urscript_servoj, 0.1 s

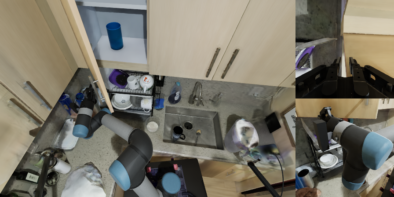R joints -125 -64 86 -213 -143 -101, 444 518 575, 99 3 11, -11 4 99, 20. Camera -156 133 1300, 60 4 -80, 6 -100 0
servoj([-2.1880, -1.1180, 1.4989, -3.7102, -2.4887, -1.7628])
rq_move(196)

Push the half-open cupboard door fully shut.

servoj([-2.1490, -1.1333, 1.4558, -3.7748, -2.5401, -1.8309])
rq_move(195)
